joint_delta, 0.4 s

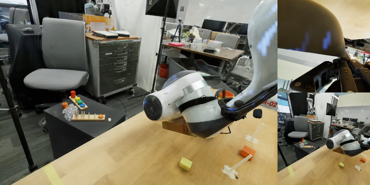R joints 9 55 -4 -90 -77 106 127, 662 -171 111, 7 -95 -31, 95 16 -27, 4. Camera 421 425 435, 63 -63 -46, -67 -74 10

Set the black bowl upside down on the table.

R504488507492508477062497
